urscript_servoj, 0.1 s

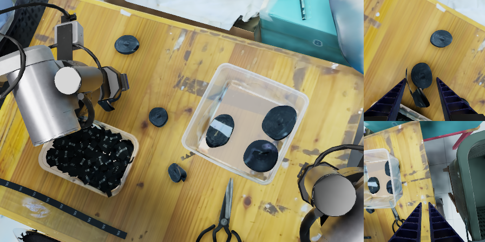R joints -40 -67 51 -132 -51 77 -8, 299 -199 129, 27 8 -96, -18 -98 -13, 15. L joints -24 43 -41 -109 20 85 10, 361 243 35, 35 18 -92, 47 -88 0, 63. Camera 198 -147 854, 17 26 -95, 35 -92 -19
servoj([-0.6912, -1.1728, 0.8871, -2.3001, -0.8960, 1.3423, -0.1462]) # right
rq_move(218) # right
servoj([-0.4218, 0.7568, -0.7143, -1.8959, 0.3515, 1.4796, 0.1692]) # left
rq_move(100) # left

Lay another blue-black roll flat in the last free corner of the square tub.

rq_move(219) # right
servoj([-0.4209, 0.7479, -0.7240, -1.8672, 0.3432, 1.4564, 0.1752]) # left
rq_move(102) # left
